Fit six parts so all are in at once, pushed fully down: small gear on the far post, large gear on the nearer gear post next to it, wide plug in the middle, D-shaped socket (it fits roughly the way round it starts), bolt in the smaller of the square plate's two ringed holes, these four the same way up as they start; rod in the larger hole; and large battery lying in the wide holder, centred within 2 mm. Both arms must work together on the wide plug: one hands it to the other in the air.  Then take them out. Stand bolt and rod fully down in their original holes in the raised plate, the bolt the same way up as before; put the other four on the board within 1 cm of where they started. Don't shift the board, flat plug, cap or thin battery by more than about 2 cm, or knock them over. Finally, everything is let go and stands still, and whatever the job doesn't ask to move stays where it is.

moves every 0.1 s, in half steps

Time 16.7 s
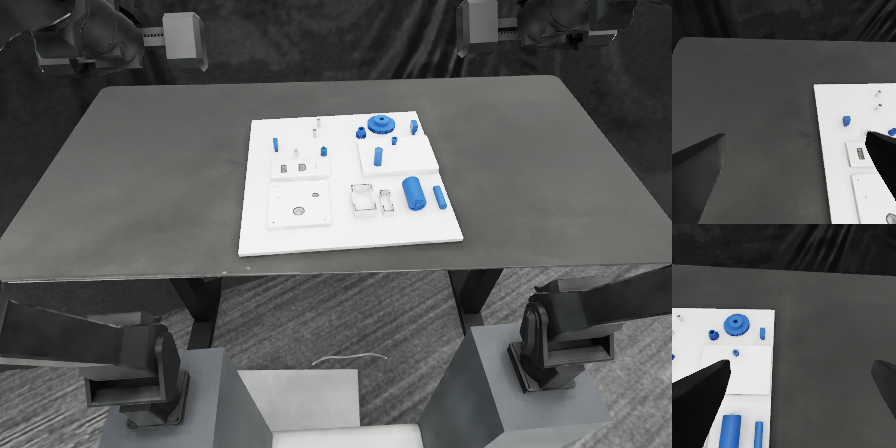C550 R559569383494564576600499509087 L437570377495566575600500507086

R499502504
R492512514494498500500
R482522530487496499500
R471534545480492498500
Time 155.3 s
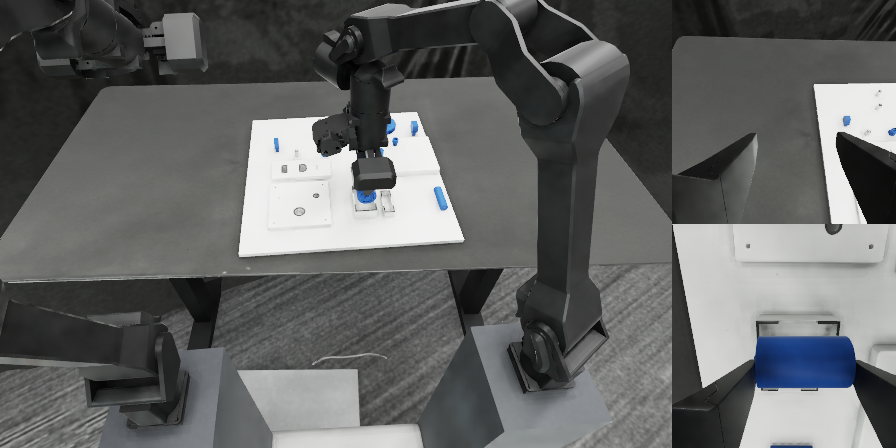C550 R512621369499600498492502600054 L437571377495566575600499507049

hold
R528504508503500497500
R592518516503498491500
R645530513501498487500
R627526505501498487500
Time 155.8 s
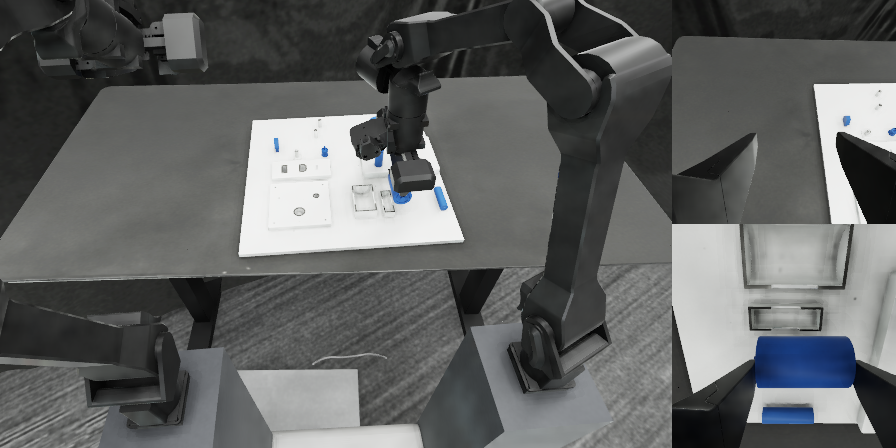C550 R531625372504600499491502600054 L437571377495566575600499507049

R561512500501498493500
R511502500
hold
hold
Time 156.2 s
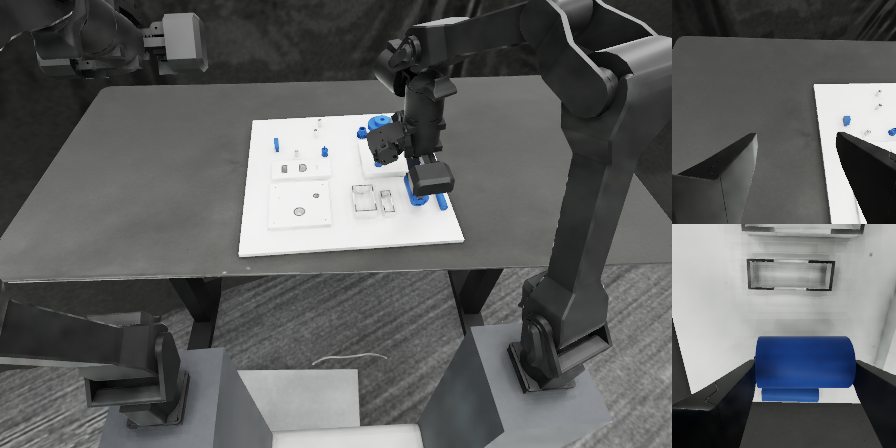C550 R535625371506600499490501600054 L437571377495566575600499507049

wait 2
R500506500499500504500
R500510500497502509500
R500510500499502507500
R500508500
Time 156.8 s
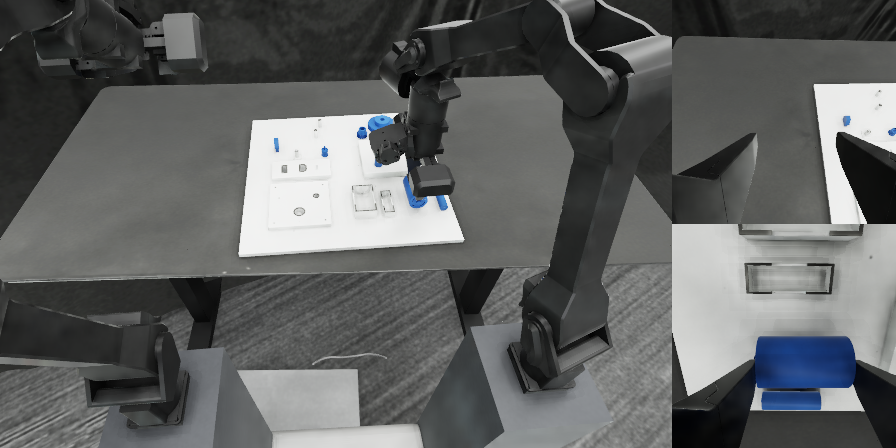C550 R535627372502600498492502600054 L437571377495566575600499507049

R501512499500500503500
R500510500
R500508500
R500508500
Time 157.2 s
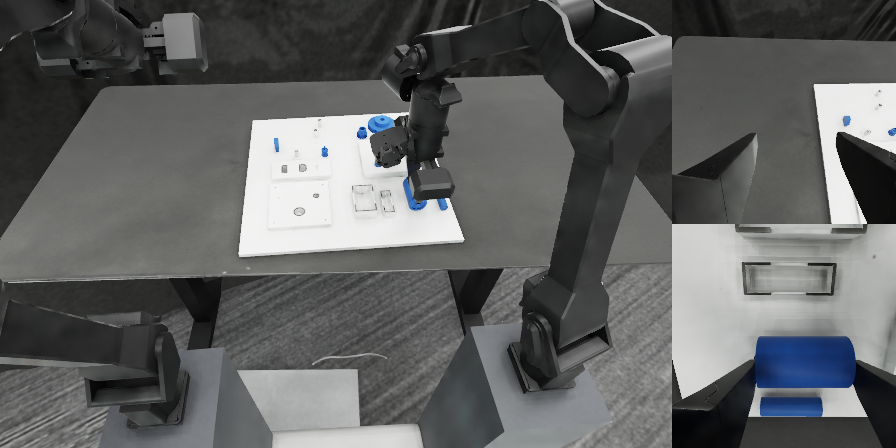C550 R535629372501600499492501600054 L437571377495566575600499507049

R501506499
hold
R501500499499500499515
R501502499499500499515
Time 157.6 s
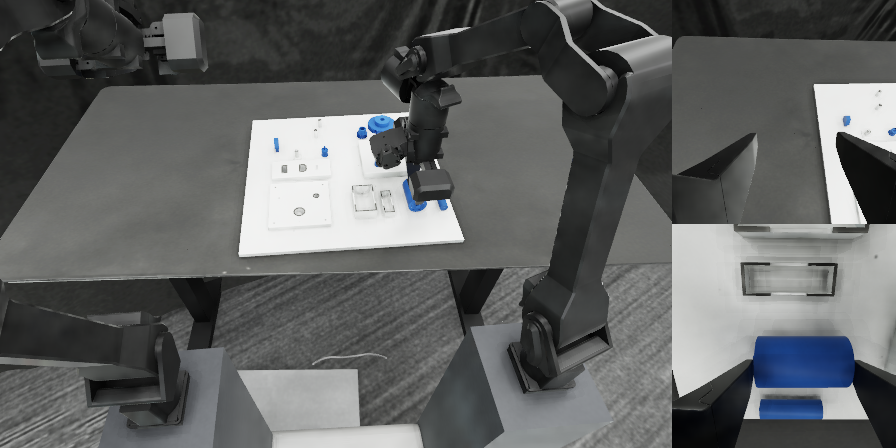C550 R535629372501600499492501600059 L437571377495566575600499507049

R500500500500500500510
hold
hold
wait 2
R500492500
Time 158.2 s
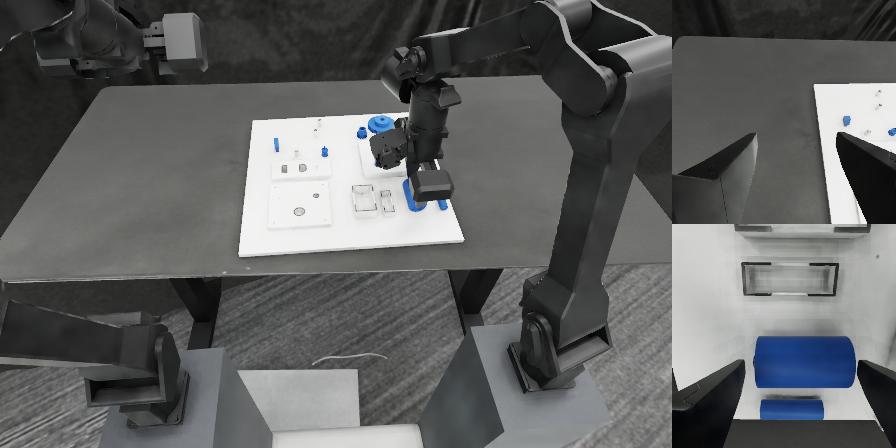C550 R535629372501600499492502600069 L437571377495566575600499507049

R500484500
R500478500
R499480501
R499488501
